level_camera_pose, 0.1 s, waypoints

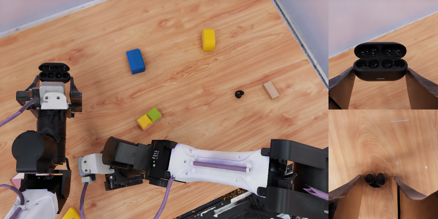R -111 737 31, -60 79 -13, -20 0 98, 42. L -253 577 227, -8 -1 100, 96 27 8, 68. Camera 755, 0 96 26, 100 0 0
R472684258440579487480500598042 L437644307492499600596527508068

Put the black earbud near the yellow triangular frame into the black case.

R472684258440579487479500598030 L437644307493498600596527507055
